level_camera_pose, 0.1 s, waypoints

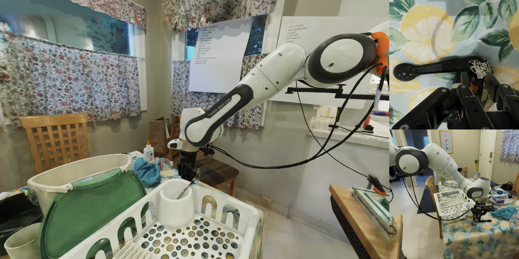R -22 425 610, -4 100 -8, 62 -4 -78, 27. Camera 476, 1 26 97, 100 -4 0
R495606402496600492562496422027

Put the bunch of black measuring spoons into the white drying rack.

R495610401496600491562496422027
